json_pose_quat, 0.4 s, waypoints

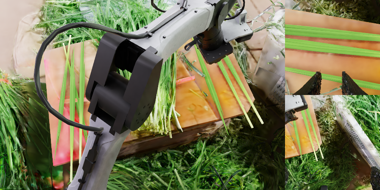R 270 -248 309, 46 2 -89, 3 -100 0, 94. L 416 -94 61, 14 -24 -96, -91 -42 -3, 26. Camera -7 16 688, 43 12 -89, 5 -99 -10
{"right": {"position": [0.270, -0.248, 0.309], "rotation": [0.006, -0.971, -0.014, -0.237], "gripper": 0.094}, "left": {"position": [0.416, -0.094, 0.061], "rotation": [0.066, 0.832, -0.536, 0.126], "gripper": 0.026}}

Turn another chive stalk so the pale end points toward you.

{"left": {"position": [0.449, -0.083, 0.088], "rotation": [0.048, 0.913, -0.353, 0.198]}}
